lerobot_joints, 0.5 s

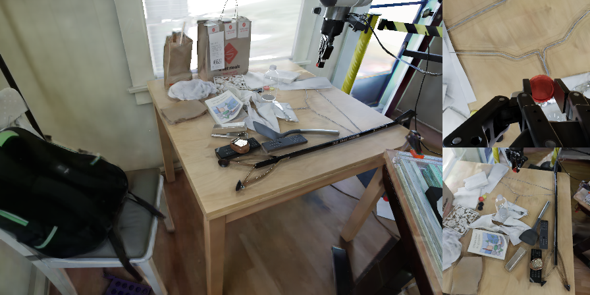R joints -54 37 -10 -91 10 127 -73, 614 328 197, -1 3 -100, -100 -8 1, 31. Camera -466 484 571, 75 18 -63, 25 -97 2
{"j1.pos": -54.0, "j2.pos": 36.6, "j3.pos": -10.2, "j4.pos": -91.2, "j5.pos": 10.0, "j6.pos": 127.0, "j7.pos": -72.6, "grip.pos": 35}

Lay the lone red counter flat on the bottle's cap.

{"j1.pos": -47.2, "j2.pos": 32.5, "j3.pos": -11.0, "j4.pos": -88.5, "j5.pos": 6.9, "j6.pos": 120.0, "j7.pos": -63.4, "grip.pos": 0}
